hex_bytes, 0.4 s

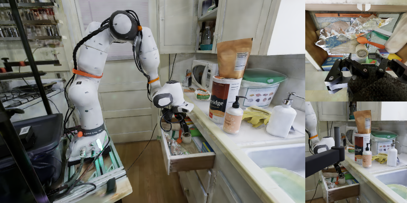R 188 502 709, 26 96 2, -8 0 100, 84. Camera 385, -1 37 93, 100 4 0

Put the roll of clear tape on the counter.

7FC803906800800800000
